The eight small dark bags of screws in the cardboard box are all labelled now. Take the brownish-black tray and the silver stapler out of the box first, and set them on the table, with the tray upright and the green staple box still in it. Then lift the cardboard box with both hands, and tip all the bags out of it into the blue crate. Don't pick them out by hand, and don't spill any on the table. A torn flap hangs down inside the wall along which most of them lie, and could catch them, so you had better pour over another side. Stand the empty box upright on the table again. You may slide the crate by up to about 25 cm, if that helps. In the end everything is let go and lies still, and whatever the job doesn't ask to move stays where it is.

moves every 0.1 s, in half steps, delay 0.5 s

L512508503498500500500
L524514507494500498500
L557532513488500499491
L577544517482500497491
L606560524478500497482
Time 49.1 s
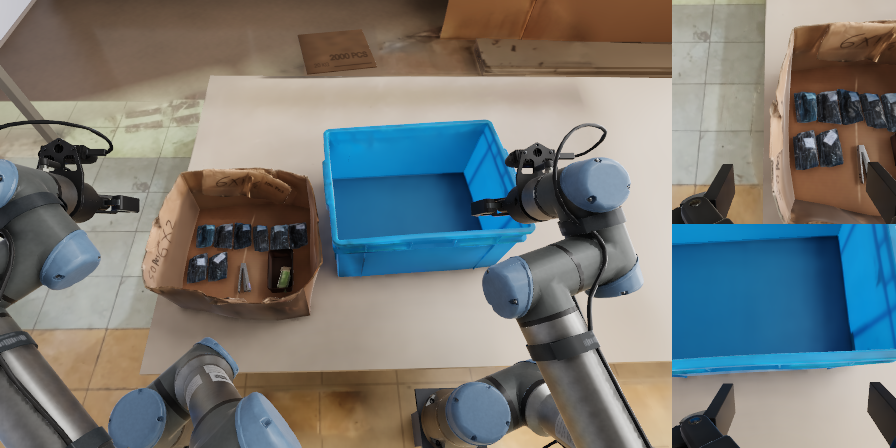C558 R588674366499589546600500503087 L385670363500587549600499503087

L614566527474498496490
L624570529474498496482
L622570531474498496491
L622570531474500498482
L622568531474500498491
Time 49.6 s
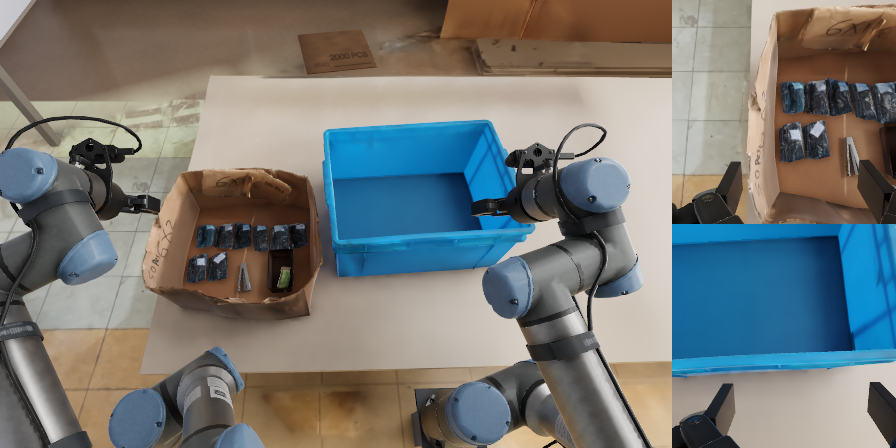C558 R588674366499589546600500503087 L396676366500591542600498503078

L622572527472500496481
L620574527470498496489
L606592524474498496483
L591604520478498497493
L563626512488500499493
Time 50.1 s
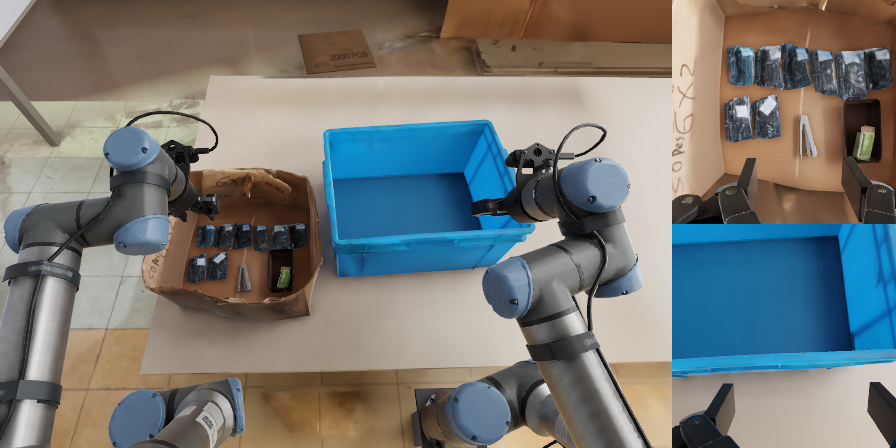C558 R588674366499589546600500503087 L424692373503598522600496505055

L543634509494500500500
L518630503
L508616502
L502584498
L502558500
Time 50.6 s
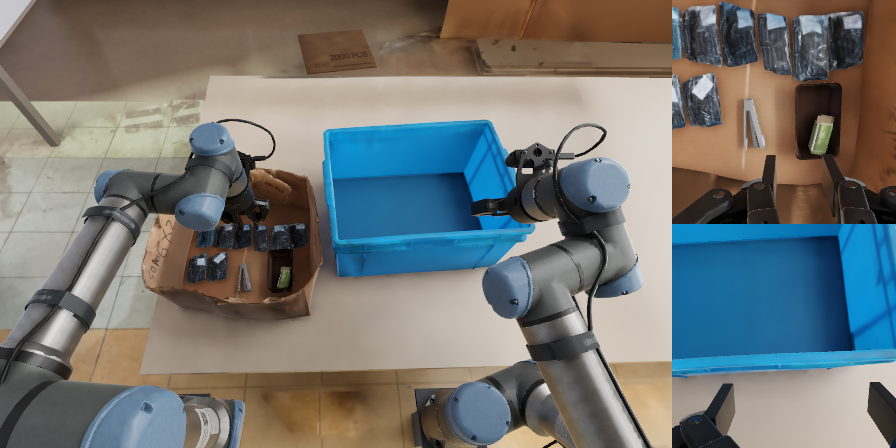C558 R588674366499589546600500503087 L448713378506600502600494507033

L500524500
L500512500
hold
hold
L502514498
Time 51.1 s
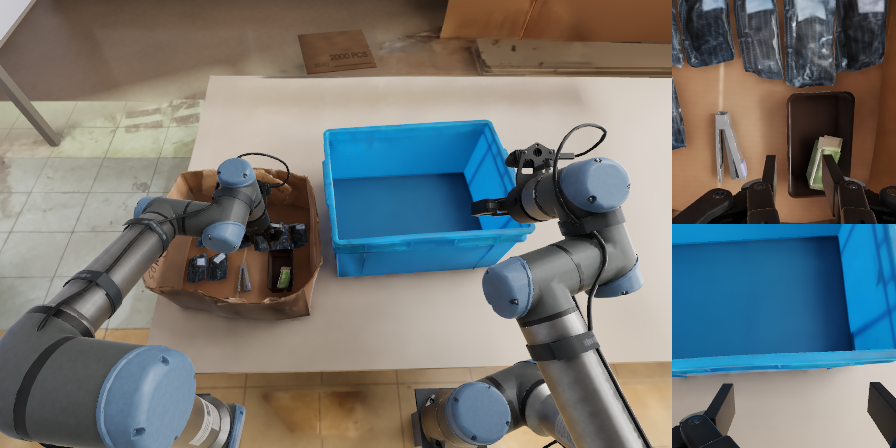C558 R588674366499589546600500503087 L452738379506600501600494507033

L502528496
L504562496
L506584494
L506592494
L504582496
L502564498
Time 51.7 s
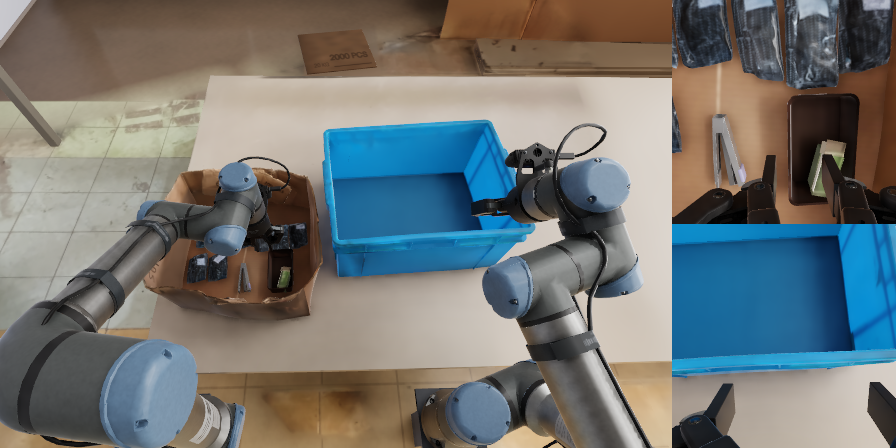C558 R588674366499589546600500503087 L452741379506600501600494507033

L502552498
L502536498
L502530498
L502520500
L500516500
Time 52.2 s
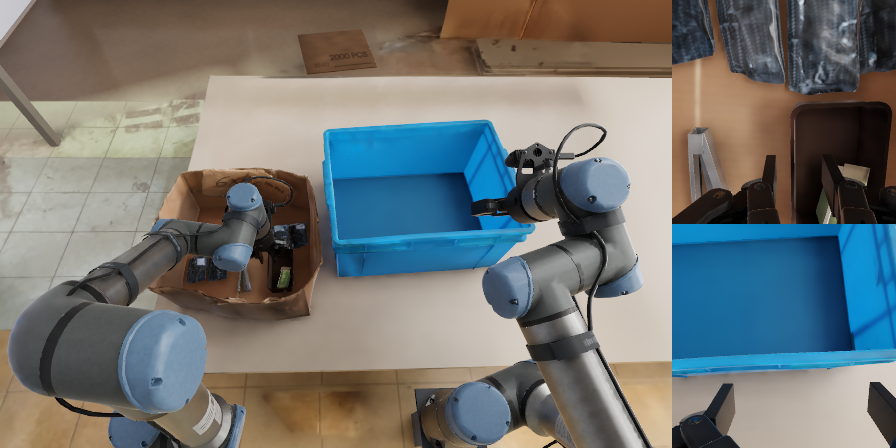C558 R588674366499589546600500503087 L453759378506600501600494507033

L500510500500500500466
L500506498500500500466
L500502498500500500468
L500500498500500500484
hold
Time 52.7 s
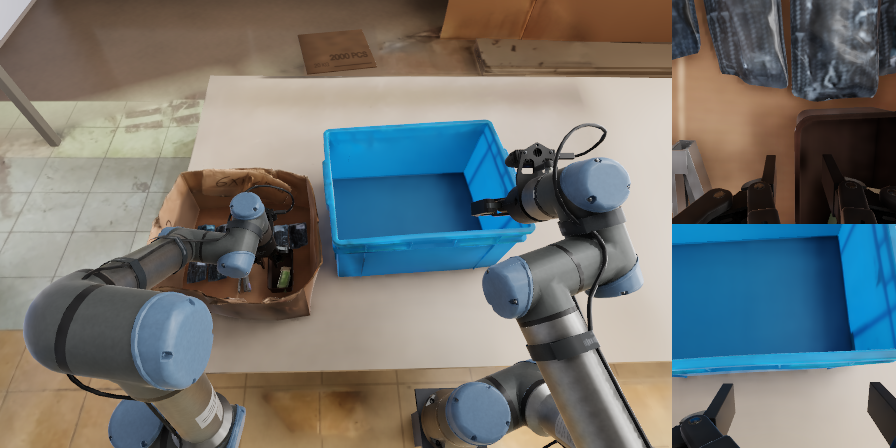C558 R588674366499589546600500503087 L453766378506600501600494507033

hold
L502490500
L502478500
L500452502
L500434502
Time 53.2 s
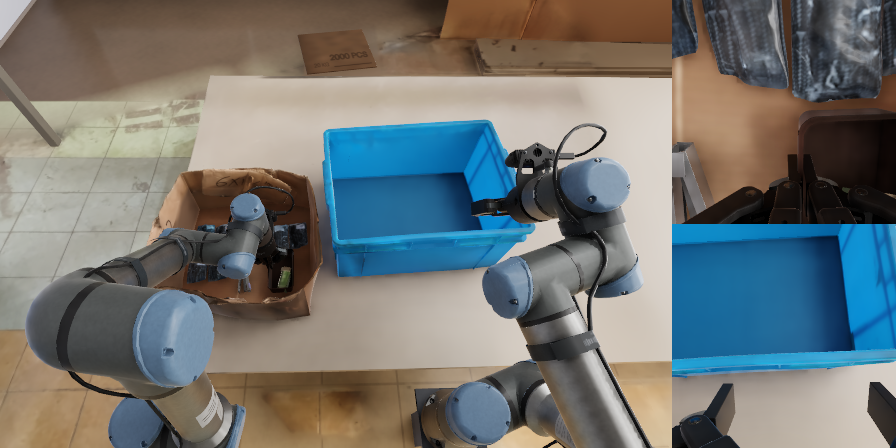C558 R588674366499589546600500503087 L453767378506600501600494507003

L500404502
L500388502
L500404504
L500434502
L500472502
L500486502
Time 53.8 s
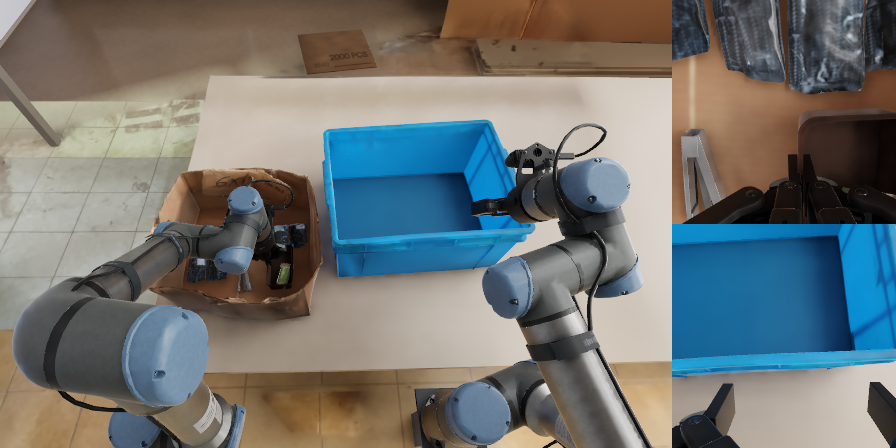C558 R588674366499589546600500503087 L453758378506600500600494507003

hold
hold
L500484502
L500468502
L500432500
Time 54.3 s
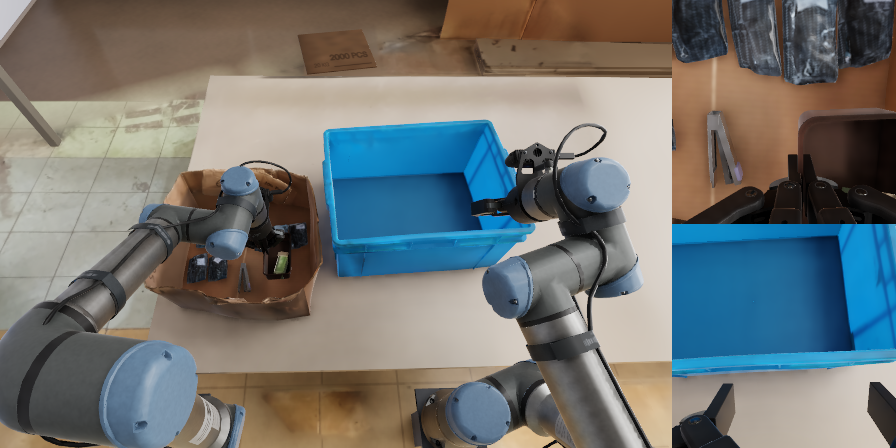C558 R588674366499589546600500503087 L453742378506600501600494507003

L500406500
L506376498
L514364493
L545370477
L572388464
L603428448
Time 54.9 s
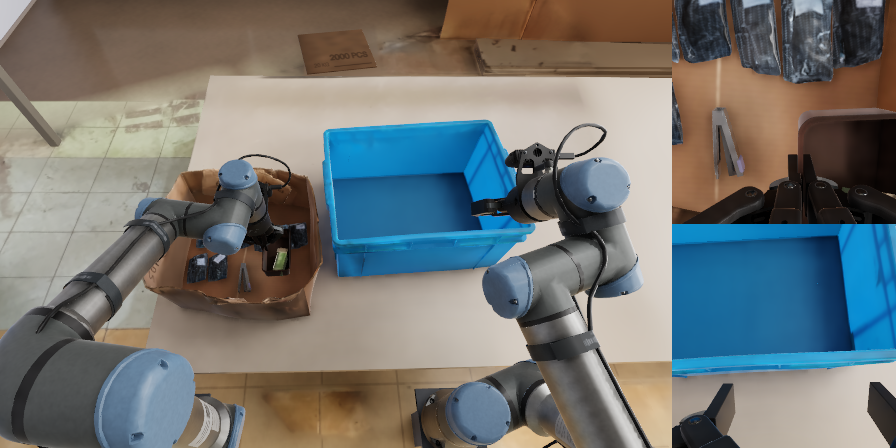C558 R588674366499589546600500503087 L453735378506600501600494507003

L616456439
L626486432
L628494432
L628500434
L628500434
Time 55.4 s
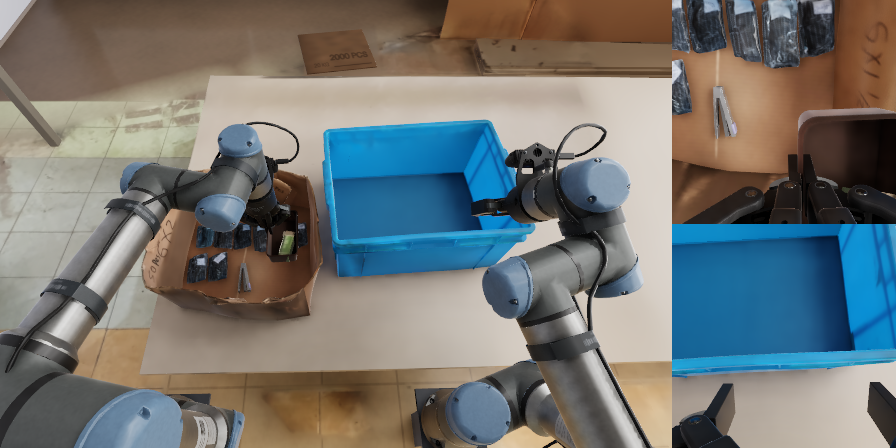C558 R588674366499589546600500503087 L462707373506600501600494507003

L628500434
L630500434
L630508434
L628516434
L613548441
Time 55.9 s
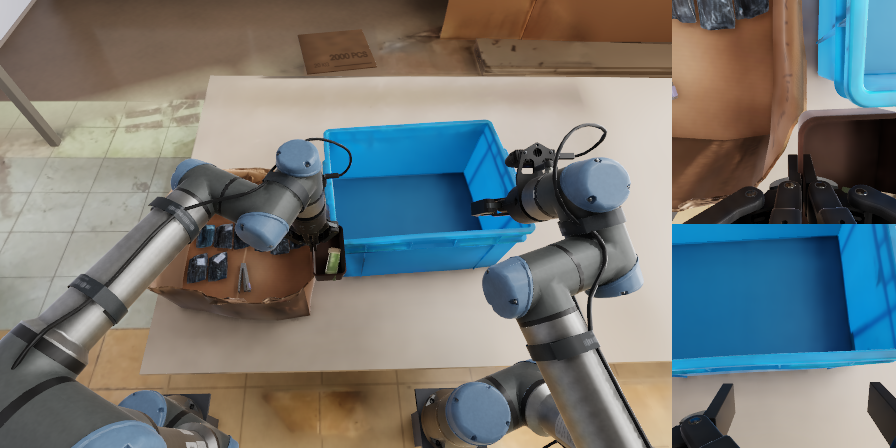C558 R588674366499589546600500503087 L491704358506600501600494507003

L599576450
L562616466
L537634478
L511644491
L506644496
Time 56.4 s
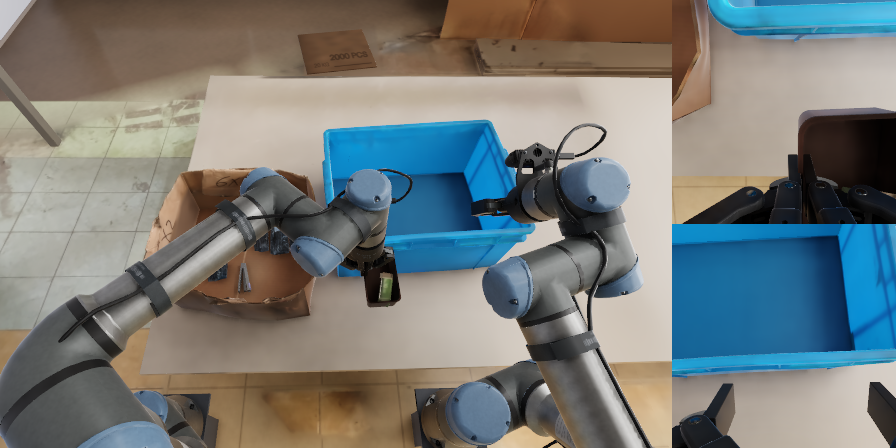C558 R588674366499589546600500503087 L521706343506600501600494507003

L500642498
L500638498
L500614498
L500594498
L500566498
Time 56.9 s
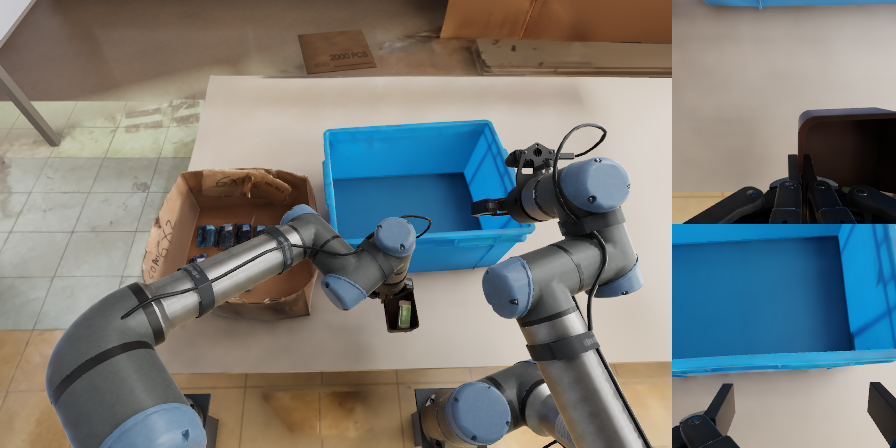C558 R588674366499589546600500503087 L532733337506600501600494507003

L498554498
L498538498
L500532498
L500522500
L500518498
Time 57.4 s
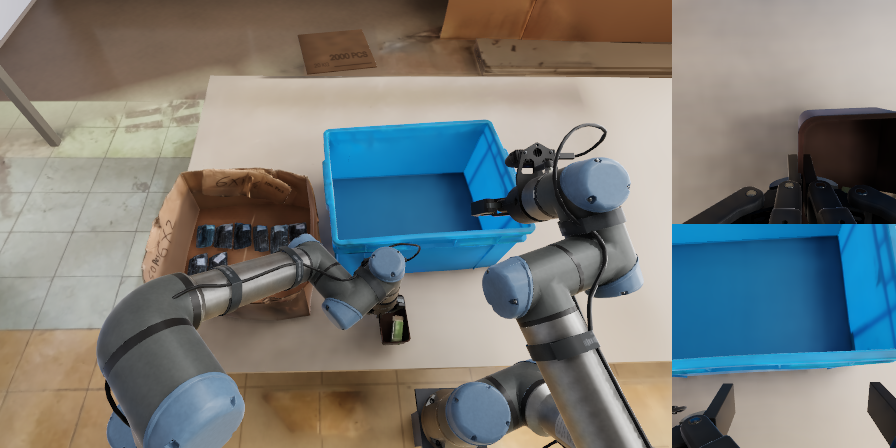C558 R588674366499589546600500503087 L533760337506600501600494507003

L498512498498500500525
L498508498498500500525
L500504498500500500524
L500502498500500500512
hold
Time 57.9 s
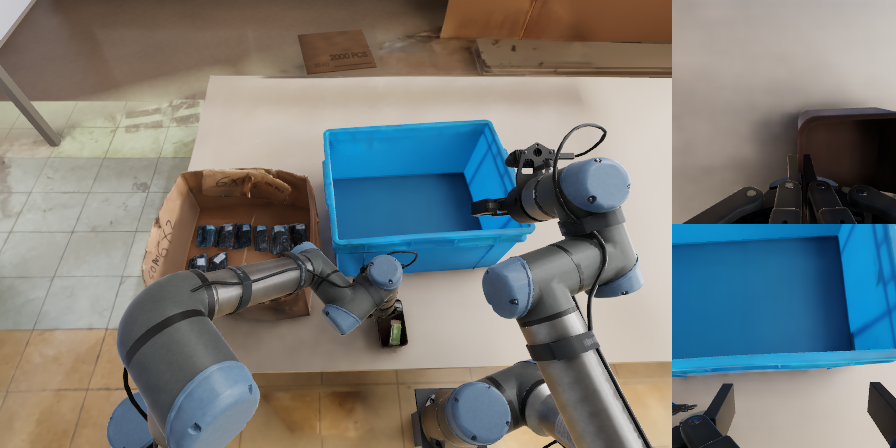C558 R588674366499589546600500503087 L533767337506600501600494507003

hold
hold
hold
L498484500
L498468500
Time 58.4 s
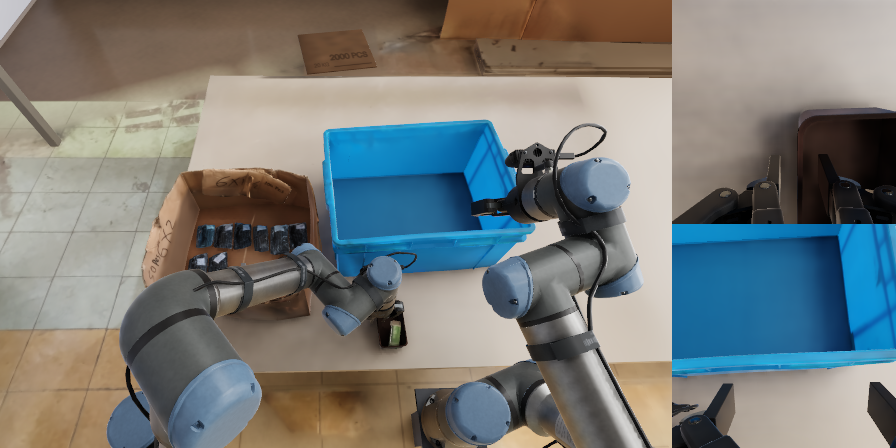C558 R588674366499589546600500503087 L533768337506600501600494507027

L500424502
L504394504
L504362504
L502352502
L492344504
L484346507
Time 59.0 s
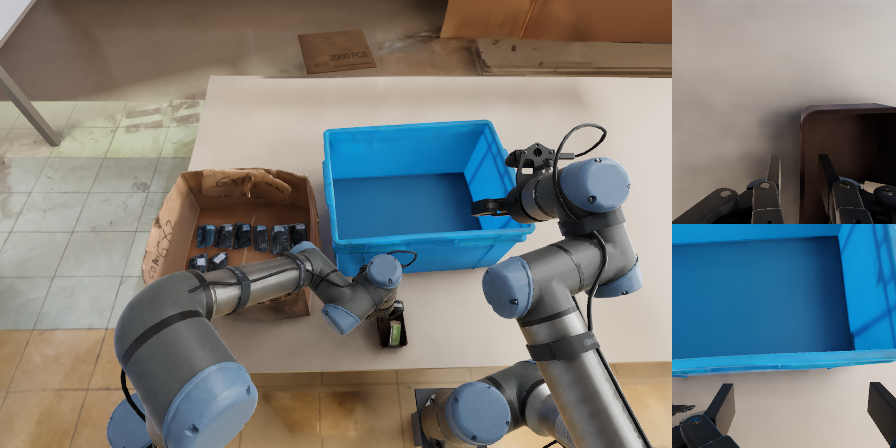C558 R588674366499589546600500503087 L532765337505600500600495507027

L447366521
L418384531502498500500
L380430543500496502507
L369462546500496502507
L357488551500496502510
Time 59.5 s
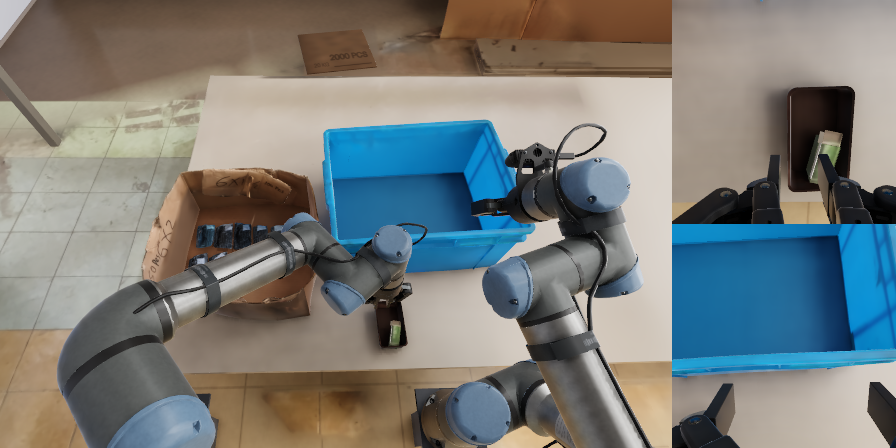C558 R588674366499589546600500503087 L531734337505600500600495507027

L357492549500496502500
L357498549500496502507
L357498551500496502500
L357498551500496502508
L357498551
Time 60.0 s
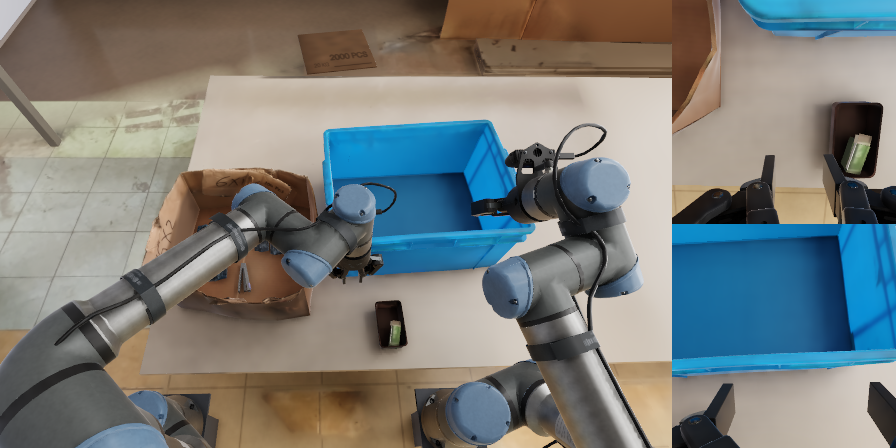C558 R588674366499589546600500503087 L509715346504600500600496509034

L357500549500496502508
L357502549500496504500
L361522549500494504509
L365540546500494504505
L390580539500496502505
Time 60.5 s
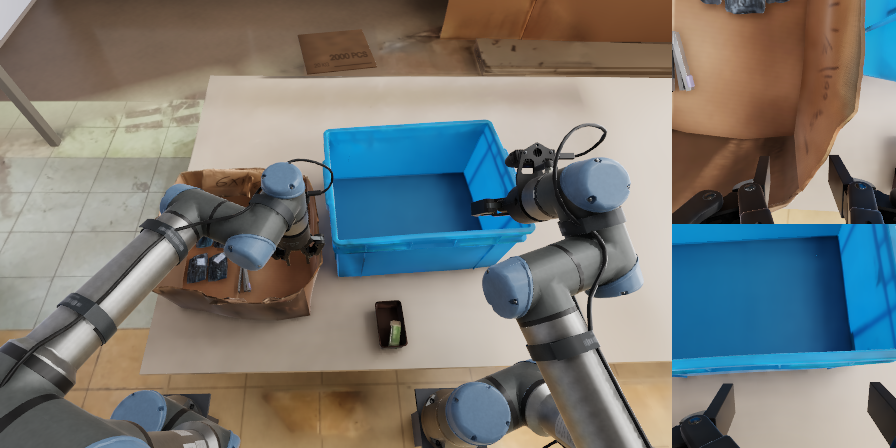C558 R588674366499589546600500503087 L475715357503600500599497512044

L412606531
L451624517
L473620510
L492590502
L496562502
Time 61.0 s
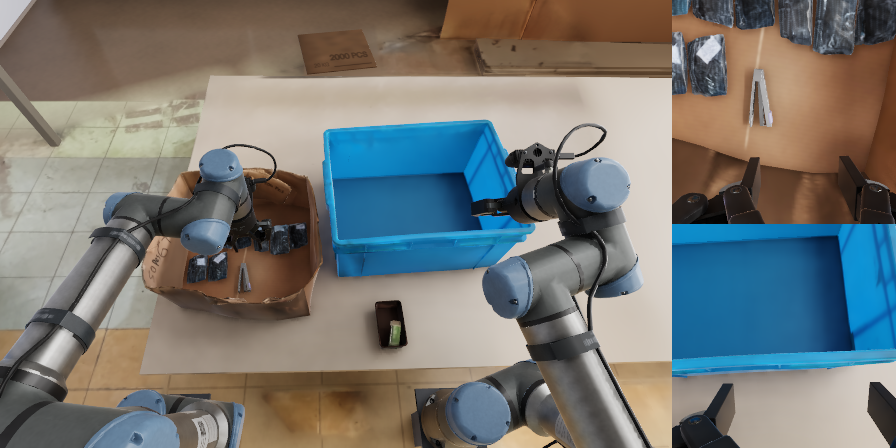C558 R588674366499589546600500503087 L443721368500600500599500516055

L500526500
L500512500
hold
hold
L500510500
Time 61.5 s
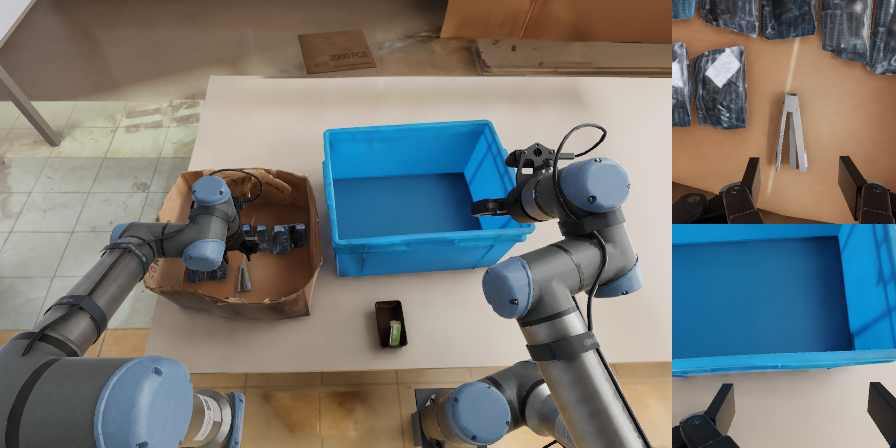C558 R588674366499589546600500503087 L434745372500600500599500516055

L500522500502502500500
L498552500500504500500
L498574500500506500500
L498580498
L498570498
L500554500
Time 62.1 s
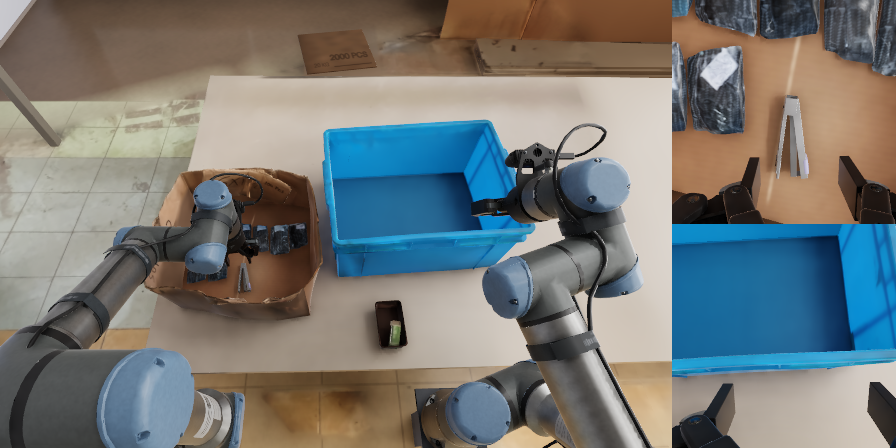C558 R588674366499589546600500503087 L434749372500600500599500516055

L500544500
L500532500
L500526500
L500518500
L500514500
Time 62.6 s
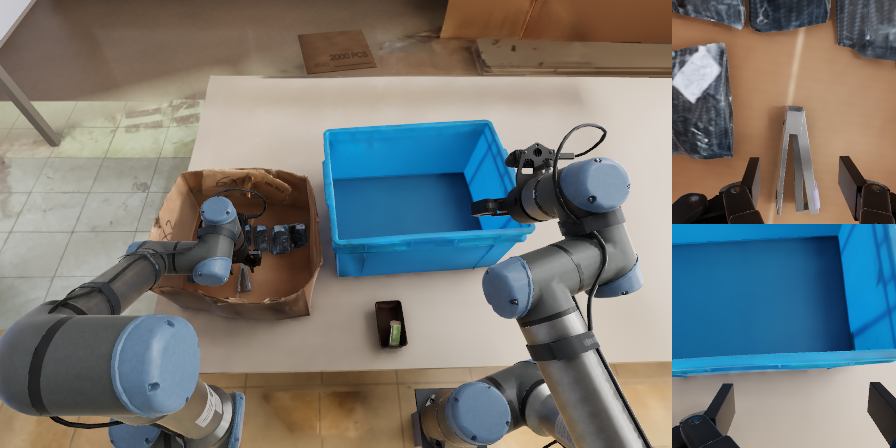C558 R588674366499589546600500503087 L433764371500600500599500513055

L500508500500500500460
L500504500500500500460
L500502500500500500460
L500500500500500500462
L500500500500500500477
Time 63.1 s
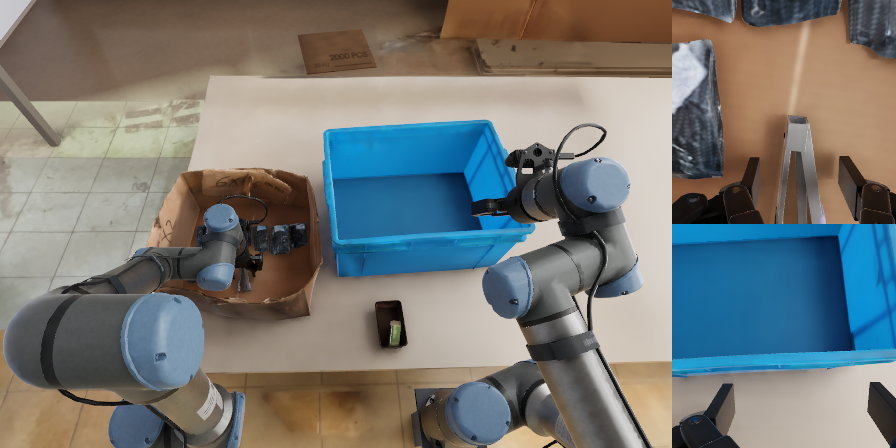C558 R588674366499589546600500503087 L433770372500600500599500513055

L500500500500500500480
L500500500500500500480
L500490500500500500480
L500478500
L500452500
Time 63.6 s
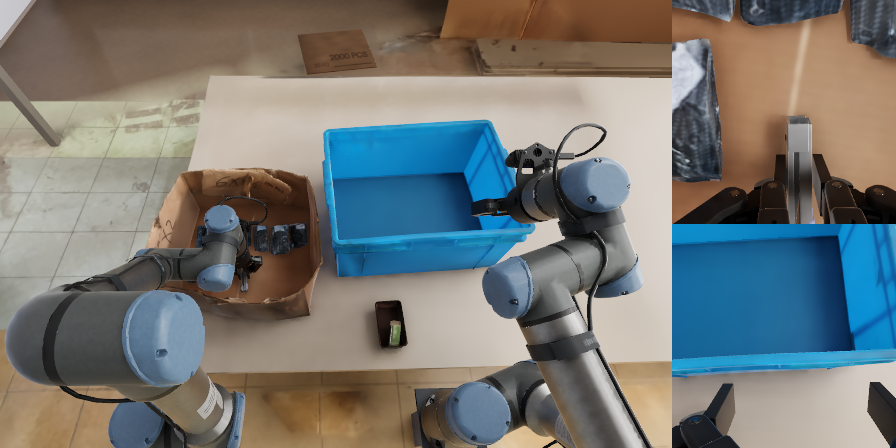C558 R588674366499589546600500503087 L433771372500600500599500513019

L500432502
L500404502
L500388504
L500406504
L500434502
L500472500
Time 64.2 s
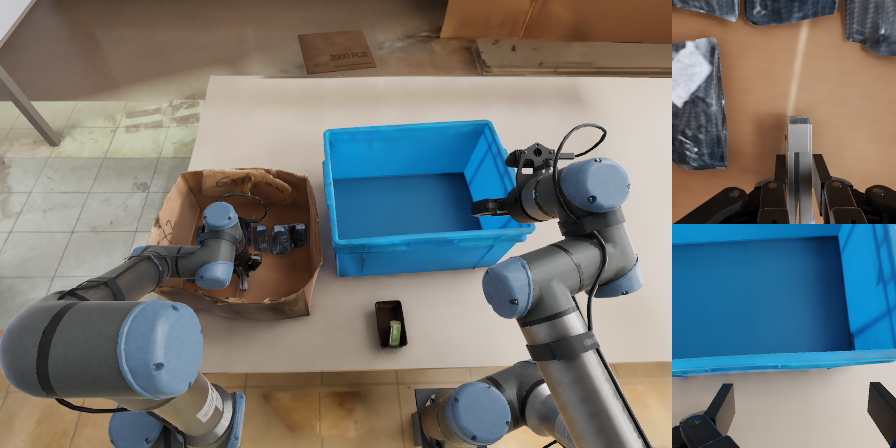C558 R588674366499589546600500503087 L433766371500600500599500513019

L500486502
hold
hold
hold
L500482502
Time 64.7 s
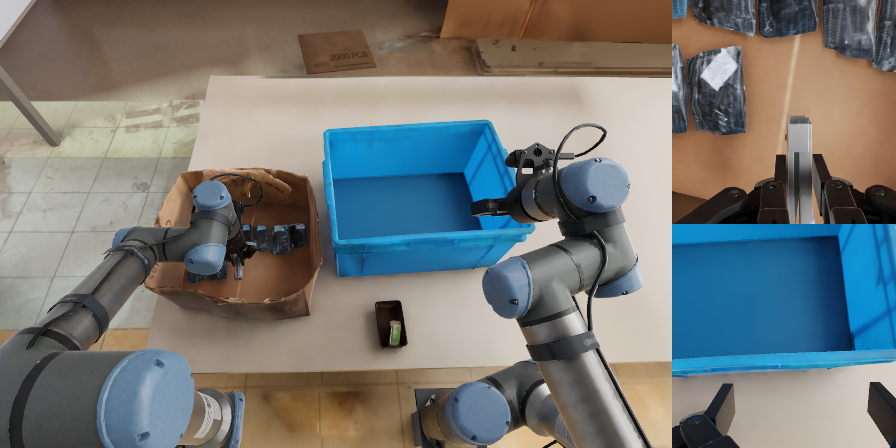C558 R588674366499589546600500503087 L433747371500600500599500513019

L500464502
L502424500
L504396498
L525372486
L547368477
L588398459
L613430447
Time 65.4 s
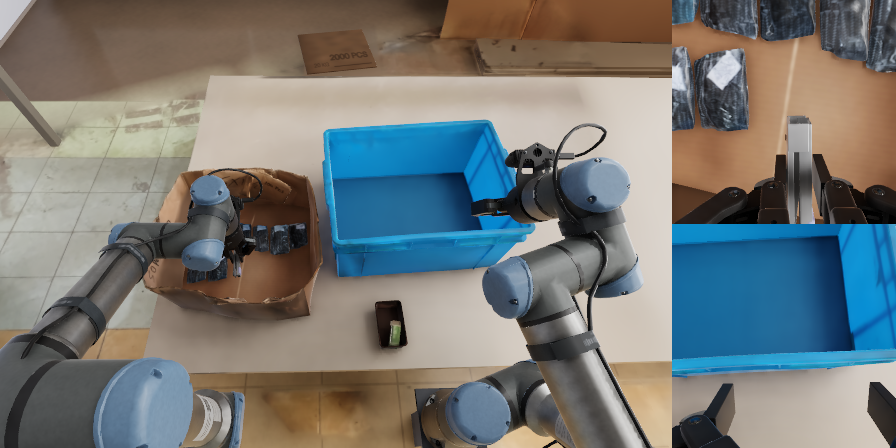C558 R588674366499589546600500503087 L433742371500600500599500513019

L634470434
L636484434
L638498431
L638500433
L638500433
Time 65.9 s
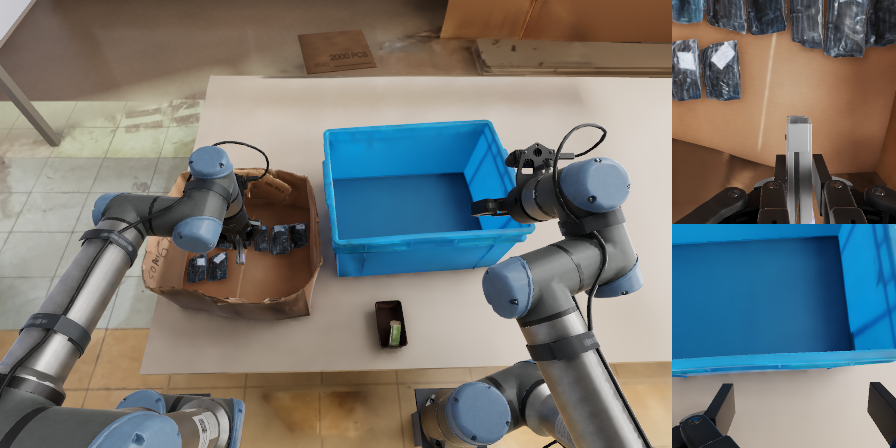C558 R588674366499589546600500503087 L444716366500600500599500513019

L638500433
L636510434
L636522434
L617562443
L597594452
